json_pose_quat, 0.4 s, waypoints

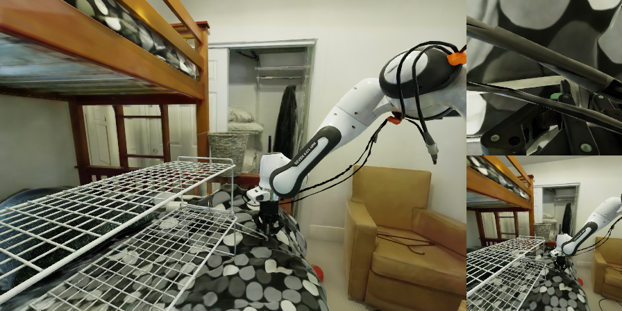R 581 53 50, -2 2 -100, -86 -51 1, 15. Camera 71 528 514, 84 -51 -18, -51 -86 1
{"arm": {"position": [0.581, 0.053, 0.050], "rotation": [0.004, -0.869, 0.494, 0.016], "gripper": 0.015}}

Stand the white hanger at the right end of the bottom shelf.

{"arm": {"position": [0.580, 0.052, 0.052], "rotation": [0.004, -0.867, 0.498, 0.016], "gripper": 0.040}}
